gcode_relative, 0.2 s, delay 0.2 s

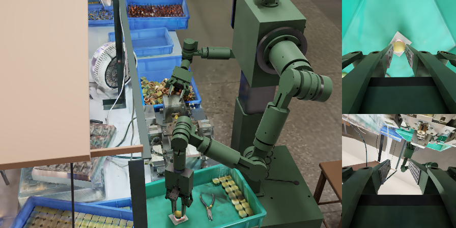R 362 -25 214, 33 94 6, -89 33 -32, 44. L 426 466 46, 0 0 -100, 82 -58 0, 29. Camera 616 1510 1346, -12 -77 -62, -99 15 0

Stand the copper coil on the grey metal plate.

T1 G91 G1 X0.0 Y0.0 Z0.0 A0.0 B0.0 C0.0 S46.2
T2 G91 G1 X0.0 Y0.0 Z0.0 A0.0 B0.0 C0.0 S48.4
